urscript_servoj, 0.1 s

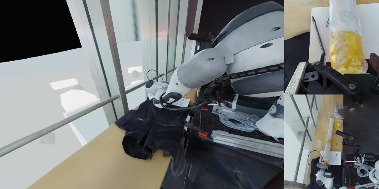R joints 58 79 -58 -102 26 139 -88, 615 -97 55, -2 -71 -70, -100 2 0, 87. Camera 305 591 467, 60 -68 -42, -77 -63 -8
servoj([1.0122, 1.3706, -1.0136, -1.7792, 0.4616, 2.4297, -1.5292])
rq_move(0)

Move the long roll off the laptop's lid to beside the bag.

servoj([1.0136, 1.3698, -1.0153, -1.7787, 0.4651, 2.4284, -1.5299])
rq_move(116)
